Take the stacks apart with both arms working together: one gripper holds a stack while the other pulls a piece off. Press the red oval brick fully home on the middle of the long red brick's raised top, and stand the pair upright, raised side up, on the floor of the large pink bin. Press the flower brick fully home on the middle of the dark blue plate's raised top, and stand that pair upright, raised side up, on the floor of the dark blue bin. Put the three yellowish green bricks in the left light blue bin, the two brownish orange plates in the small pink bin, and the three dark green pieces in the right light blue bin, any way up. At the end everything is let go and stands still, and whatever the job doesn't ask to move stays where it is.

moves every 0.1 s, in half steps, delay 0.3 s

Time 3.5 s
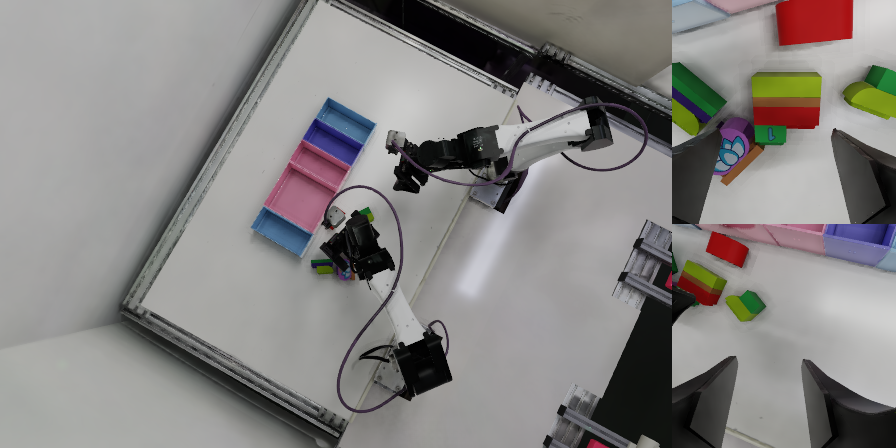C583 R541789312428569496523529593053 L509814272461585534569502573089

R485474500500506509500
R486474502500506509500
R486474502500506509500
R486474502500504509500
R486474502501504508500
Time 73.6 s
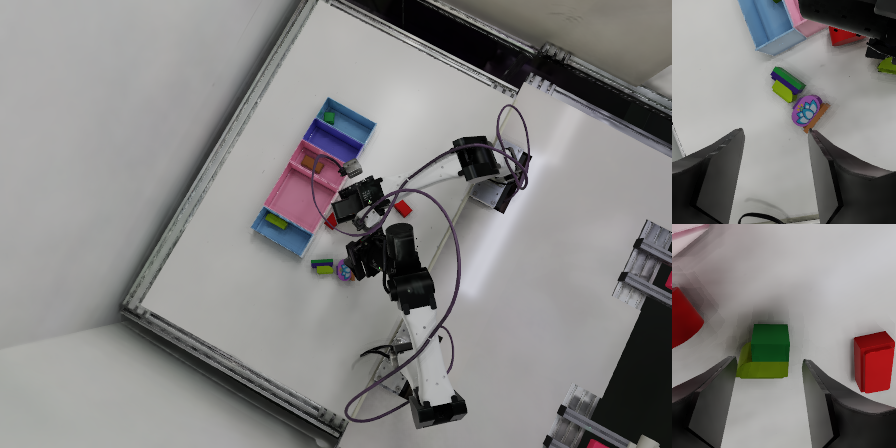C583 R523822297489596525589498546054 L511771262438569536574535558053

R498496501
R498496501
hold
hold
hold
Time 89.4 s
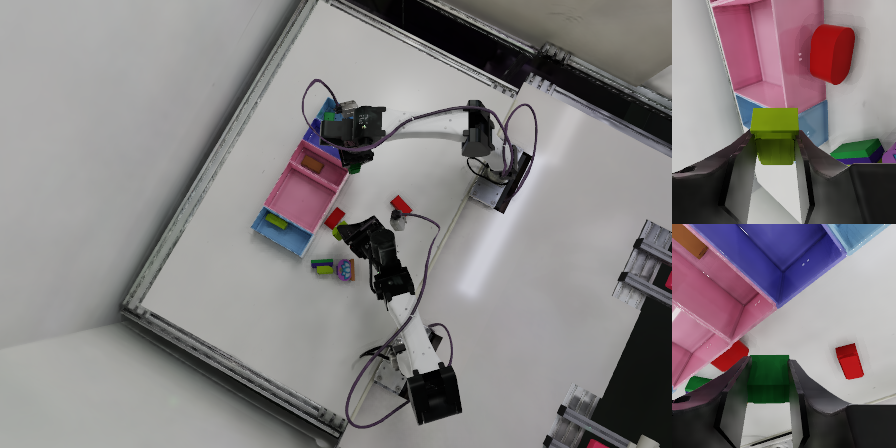C583 R513800327488599512597508525031 L507797280463564567552574458031

R495508588524530505490 L488522464473506455490
R493518593525532506490 L484518463475506454490
R494528595526532504490 L486516464475508454490
R496538589525532502490 L491516469478510455490
R499546590525532502490 L479522472476510451490
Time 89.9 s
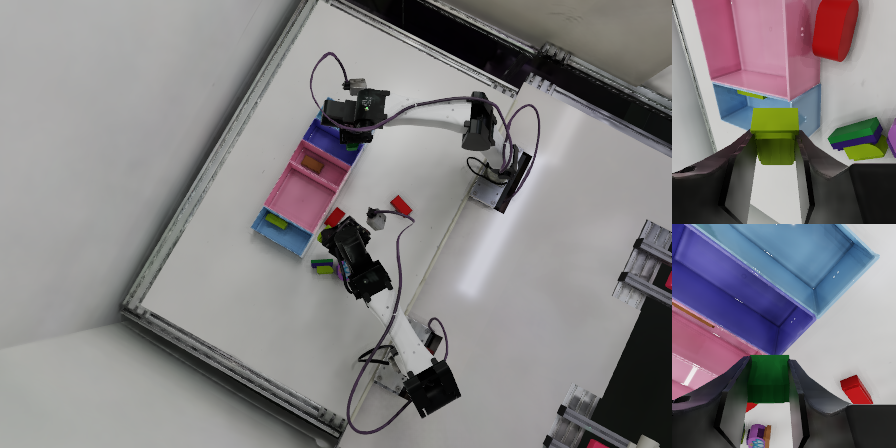C583 R512799345488595528599510506031 L496795276477577559570555456031

R498558589524532500490 L473526475474510446490
R501558565518524496490 L466536489476508445490
R501548541513516494490 L475542494476508447490
R503546521508508492490 L496544495479510452490
R506550508503504488490 L506534495483510457490
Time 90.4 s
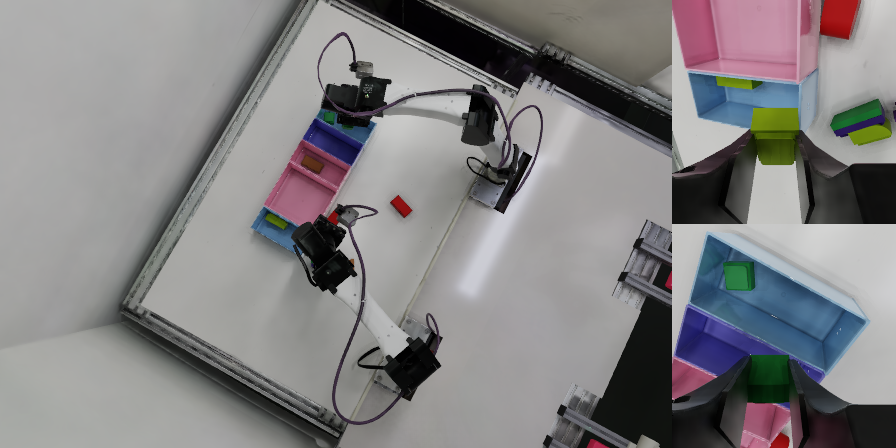C583 R511801360489590542598517490031 L482796276494586551582533454031

R509550505501502488490 L522518490488512468490
R511552504501502487490 L523512488491510471490
R510546502501502487490 L522508486491508475490
R507530501500502491490 L513508490492508477490
R504510500 L513512490492506477490
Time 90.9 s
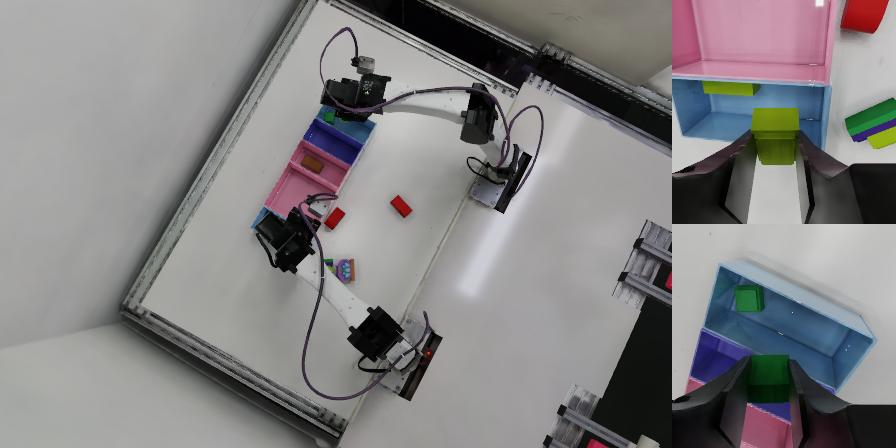C583 R510803363490589545598518488031 L475803278510589544586514452031

R502494499 L519512489492508477490
R502490499 L521510488492506477490
R501490497 L519508489493506479490
R501492497 L519508489495506478490
R501492497 L522506486496506480490
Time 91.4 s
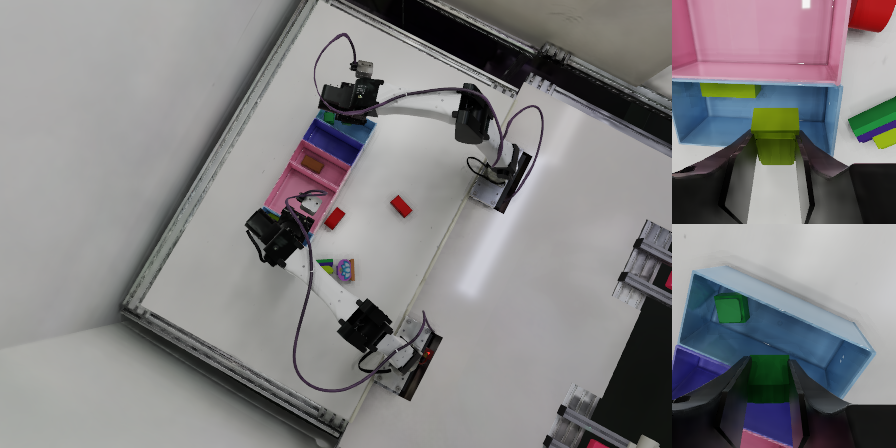C583 R511808363494589545598513487031 L472805280514589542587509452031

R502492499 L528502483496508482490
R502492499 L531498482495508485490
R502492499 L533496485496508486490
R502492499 L529496487496508486490
R502492499 L530498489499508487490
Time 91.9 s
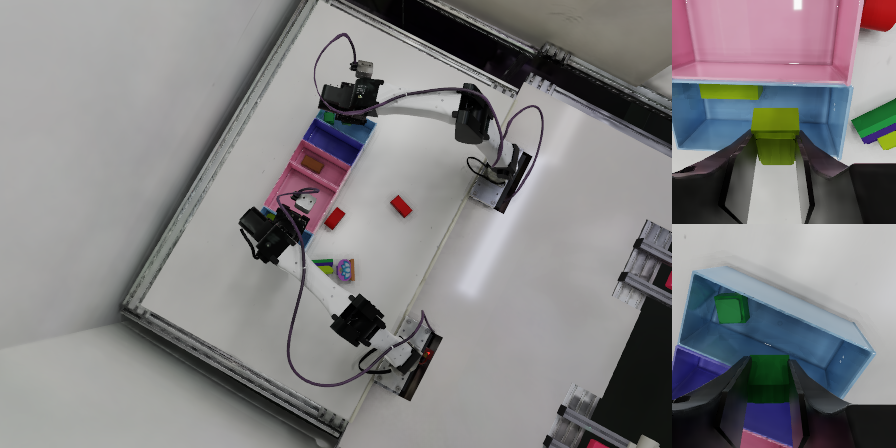C583 R511808363494589545598513487031 L470807280518590541588505452031

R502492499 L527498488497506488490
R501492497 L522500490498504490490
R502494499 L516500491497502493490
R502494499 L508500494
L503500497
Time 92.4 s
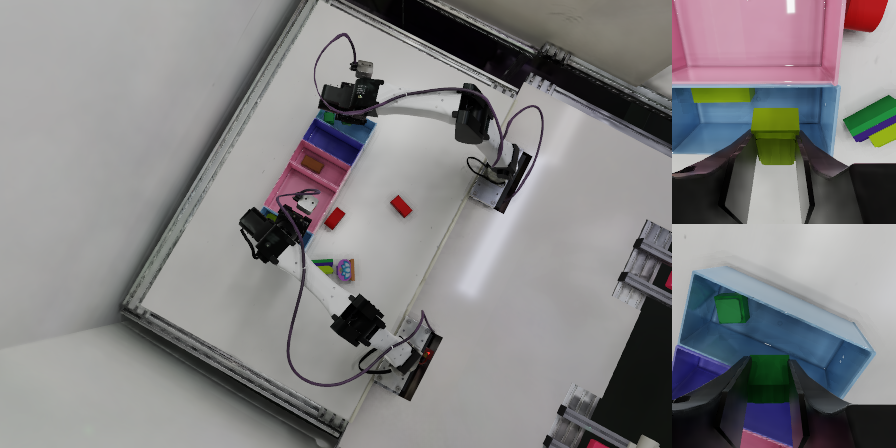C583 R511808363494589545598513487031 L472806279522589540587502450031

hold
hold
hold
hold
hold
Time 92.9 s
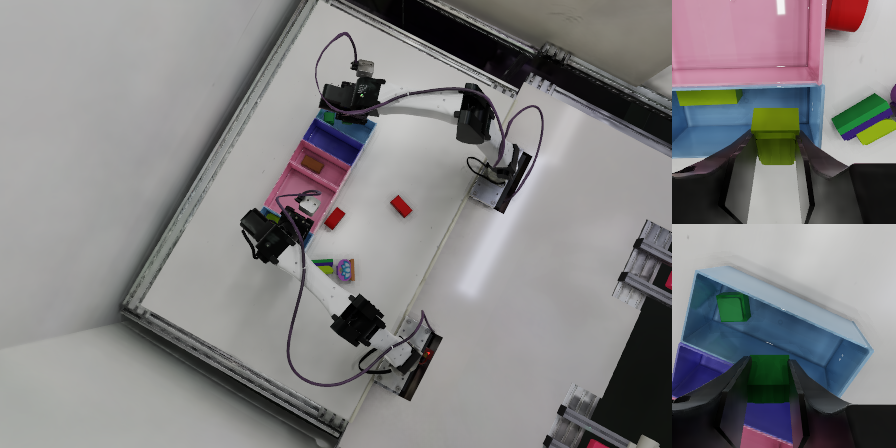C583 R511807363494589545598514487031 L474806278525589539586499449031

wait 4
R497508499 L496504502
R497516497 L494508501
R495530498 L494514501
R492540497 L494520501
R487550501 L493528499
R484556503 L495534498
R482560504 L498550496
R479562503501500506490 L502564495
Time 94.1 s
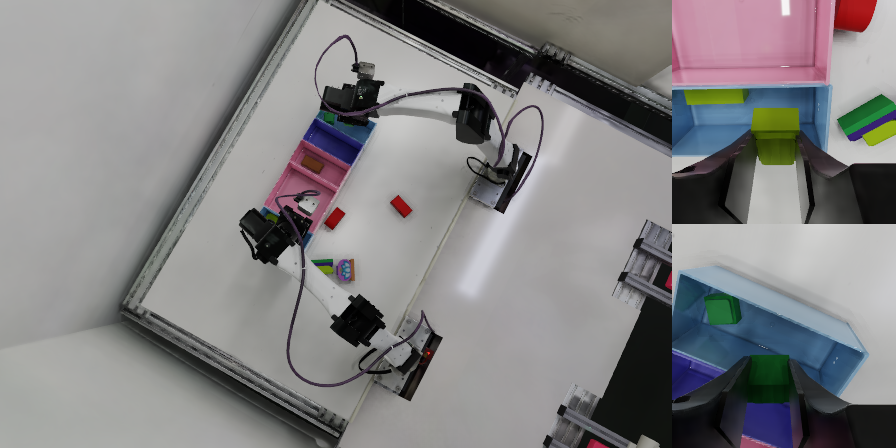C583 R513810363496589545598512487031 L473806279523588541586501449031

R479554503501500506490 L505576496
R482552504 L503582497
R482540504 L500582500
R484532503 L500580500
R486528502500500500514 L498566501
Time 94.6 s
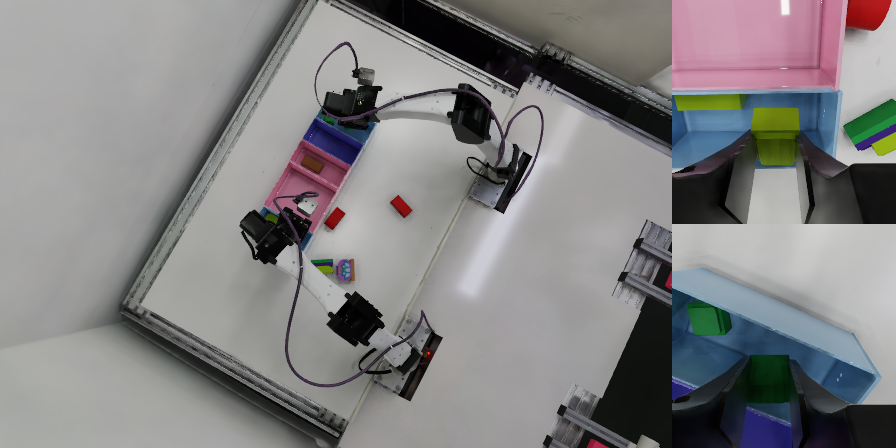C583 R513818363495589545598513487031 L473813279523589540586500450031

R489528500500500500508 L500556500
R491528500499500498506 L500538500
R491528500 L501528497
R494528501 L505522496497502499514
R496522500 L508520492497502497508
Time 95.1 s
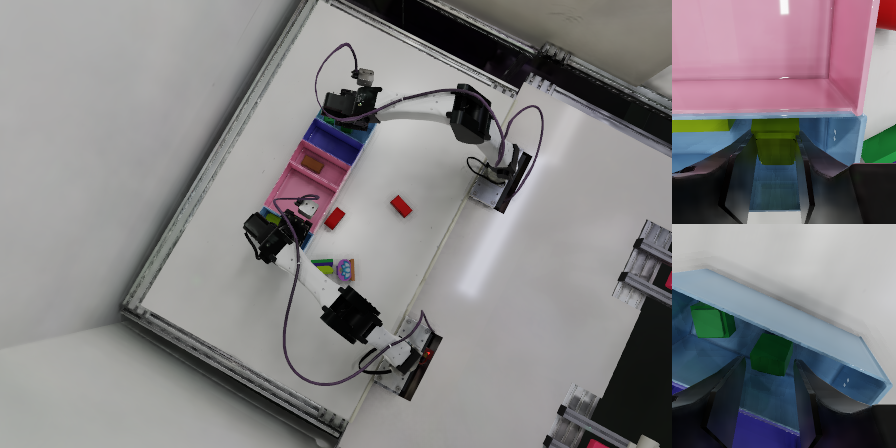C583 R512819363493589546598515487039 L472824279523589540586500450031

R496510500 L509520491497502497506
R496498500 L509520491
R496494500 L506514493
R497494499 L501506497
R497494499
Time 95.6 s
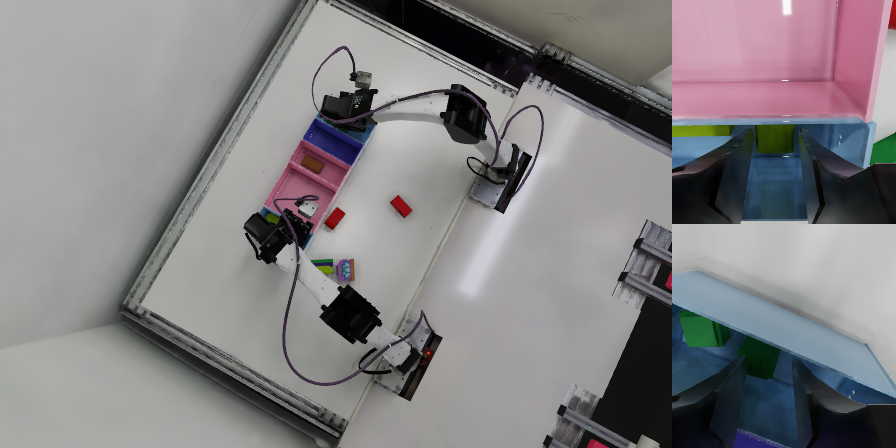C583 R511823363494589545598513487038 L472826279523589540586500449038

R497486499
R497478499
R497458499 L499472498
R500442496 L500440500
R502426486502494499500 L504398498501498497500
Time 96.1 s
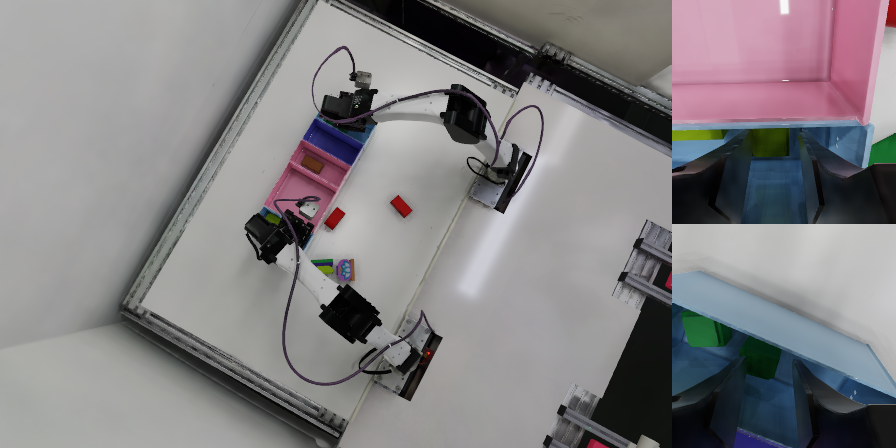C583 R511823363494589545598513487038 L473826279524589540586500449038

R506414473504490498500 L504358500504496498500
R510408454505484498500 L529356491513486494500
R509396441508478499500 L555362482520478487500
R511396432513472501500 L580374473529468481500
R510400430516468502500 L585378480535464480500
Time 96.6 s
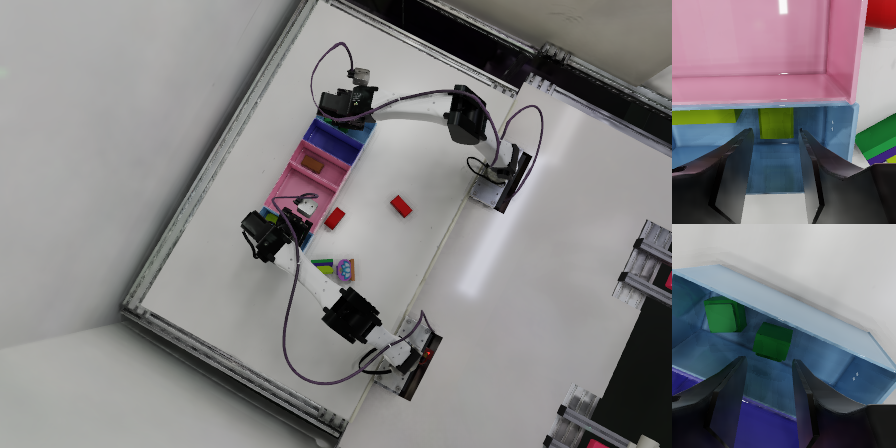C583 R509816362493589545598514488038 L472817279524589540586499449038

R512422449515474500500 L563402494533468485500
R513436446514472498500 L557414505536466486500
R514446443516472497500 L558422507539464485500
R514450457514476498500 L550438504533470485500
R512450444515472500540 L552424503538468487514
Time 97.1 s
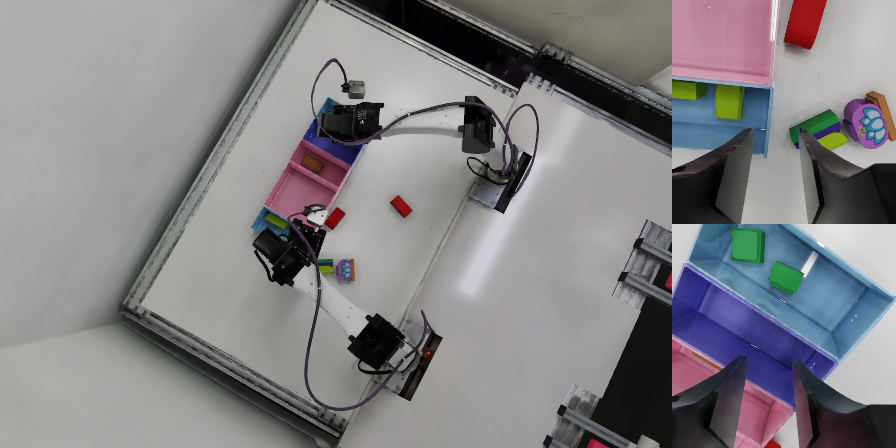C583 R508805347485587547599515505038 L485802273526581553593495462038

R513454440518470501540 L552416508543466488514
R514462459515476500538 L544434506535472489511
R514470448517472499511 L549426507538470487500
R509472441518470501506 L551422510543466488500
R506478430521466502500 L571428497544462481500
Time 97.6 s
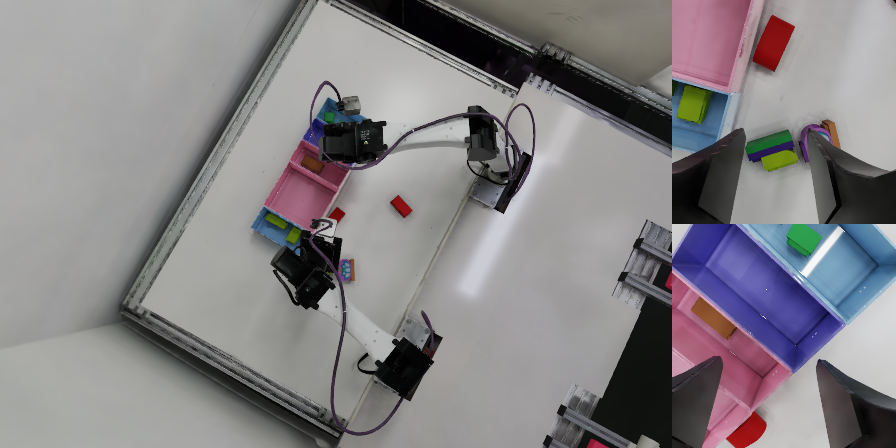C583 R508801333478584549597512523080 L499796268522569569598488481052

R504480420519462504500 L577418496548460481500
R502478446515472504500 L544420511541470488500
R502480451516472506500 L547424512540472487500
R498482451516472506500 L551430510541470484500
R500482465516478506500 L546448506533476485500
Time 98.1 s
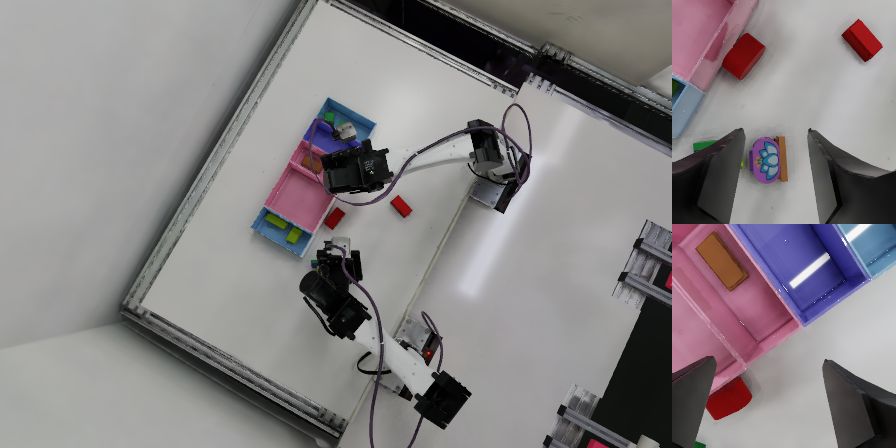C583 R509803319470582549591508541087 L509791264511556582598482499052

R500490450516472506500 L551436501536472486500
R498500442516470506500 L543428503538466487500
R500502461515476504500 L535448500530470489500
R496508451515474504500 L540442496534466487500
R492518449515474504500 L537434495535460485500
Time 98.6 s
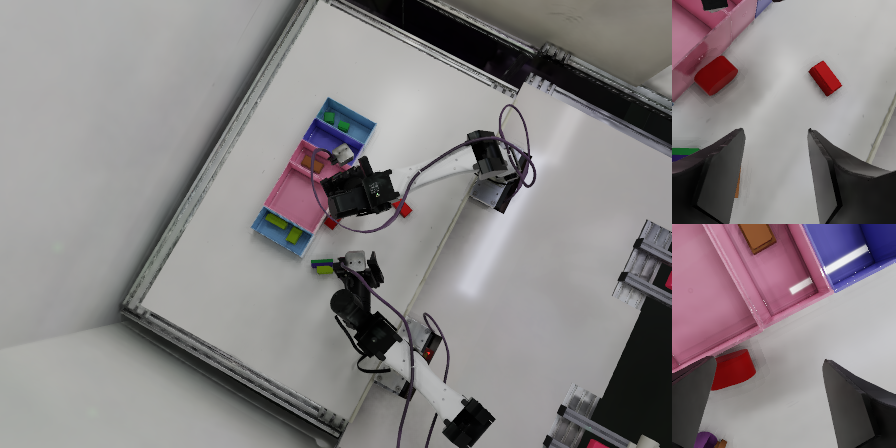C583 R508805307461579548582506556087 L521784263502538592595472509052

R496520462514478502500 L531450495530464484500
R497538453515476500500 L537444490534460483500
R497548453517476499500 L530440489536456482500
R496546467517480499500 L520454491529460483500
R499542472516482497500 L517454488529460483500
